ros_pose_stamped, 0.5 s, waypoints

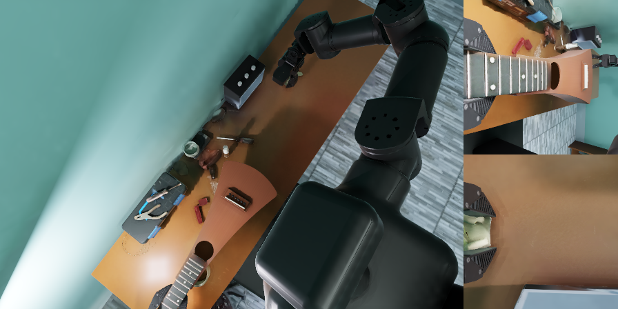R 289 -564 17, -1 1 -100, 100 -8 -1, 43. L 202 318 158, -2 -87 -50, -100 2 0, 51. Camera 192 13 1041, 11 -18 -98, -85 -53 0
right_pose: {position: {x: 0.2889, y: -0.5638, z: 0.0173}, orientation: {x: -0.736, y: -0.677, z: 0.001, w: 0.005}}
right_gripper: {position: 0.0426}
left_pose: {position: {x: 0.2019, y: 0.3182, z: 0.1577}, orientation: {x: 0.607, y: -0.618, z: 0.349, w: 0.357}}
left_gripper: {position: 0.0506}

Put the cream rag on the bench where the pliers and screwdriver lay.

right_pose: {position: {x: 0.2822, y: -0.5492, z: 0.0362}, orientation: {x: -0.736, y: -0.677, z: -0.002, w: 0.002}}
right_gripper: {position: 0.0348}
left_pose: {position: {x: 0.2018, y: 0.3181, z: 0.1576}, orientation: {x: 0.607, y: -0.618, z: 0.349, w: 0.357}}
left_gripper: {position: 0.0096}
